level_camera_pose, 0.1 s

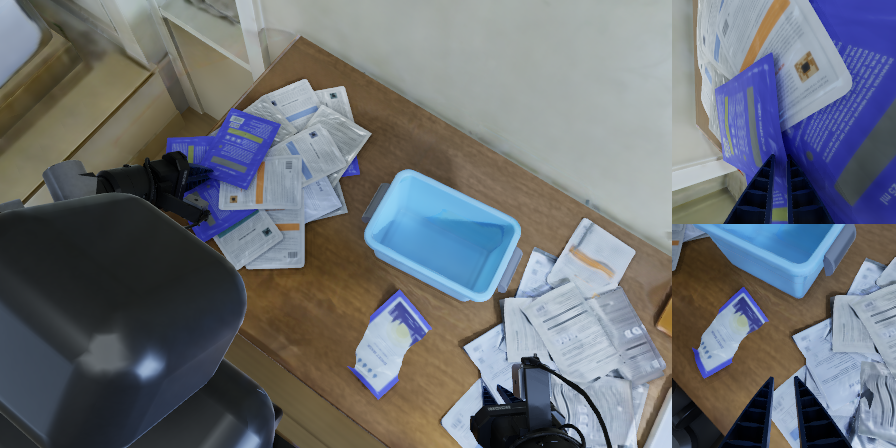R 236 866 61, -11 81 58, 99 7 9, 18. L -264 1017 499, 61 63 49, -31 75 -58, 9. Camera 1041, 0 93 36, 100 0 0
R559716265489581558599507509018 L434754375561563549469575442009

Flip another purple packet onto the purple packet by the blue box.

R559717265489581558599507509018 L434752375560563548468575442000
